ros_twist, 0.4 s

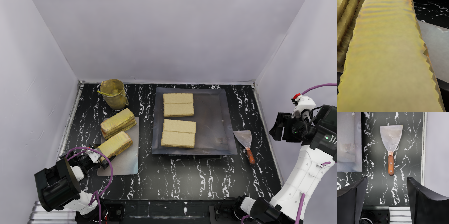R 253 -416 328, 69 -1 -72, -1 -100 0, 59. L 275 301 43, 67 -73 -13, -74 -64 -21, 67. Camera -82 31 985, 53 -2 -85, 0 -100 3

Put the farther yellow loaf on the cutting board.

right_twist: {linear: {x: 0.000, y: 0.000, z: 0.000}, angular: {x: 0.00, y: 0.00, z: 0.00}}
right_gripper: {position: 0.060}
left_twist: {linear: {x: 0.001, y: 0.001, z: 0.003}, angular: {x: 0.00, y: 0.00, z: 0.01}}
left_gripper: {position: 0.064}
